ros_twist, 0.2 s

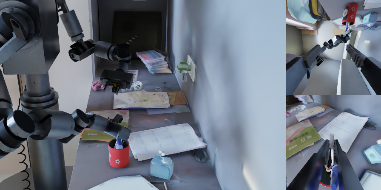R 376 -246 142, 47 68 -57, 78 -62 -10, 8. L 320 3 211, -23 -96 -15, 97 -21 -10, 52. Camera 387 -1431 818, 5 91 -40, 100 -5 0

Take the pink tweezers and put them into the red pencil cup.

right_twist: {linear: {x: -0.003, y: -0.001, z: -0.005}, angular: {x: 0.00, y: 0.03, z: -0.01}}
right_gripper: {position: 0.023}
left_twist: {linear: {x: 0.000, y: 0.000, z: 0.000}, angular: {x: 0.00, y: 0.00, z: 0.00}}
left_gripper: {position: 0.052}
